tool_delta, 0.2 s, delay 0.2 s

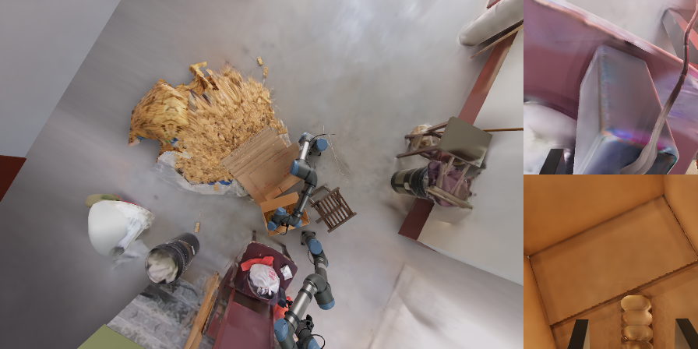R 234 1528 -324, 52 85 11, -7 17 -98, 46. L 170 1124 -864, -30 95 -1, -10 -5 -99, 72. Camera 1701, 0 100 4, 100 0 0

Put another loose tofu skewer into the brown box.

R483403353481499498501
